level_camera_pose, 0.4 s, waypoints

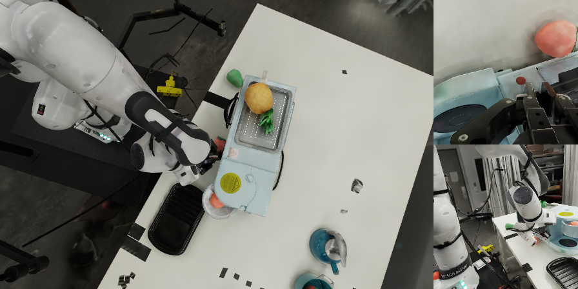R 1 862 159, 60 79 15, 26 -37 89, 15. Camera 947, 0 97 23, 100 0 0
R500716290560579515526463589015

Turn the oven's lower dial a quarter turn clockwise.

R500716290569557545519426565000
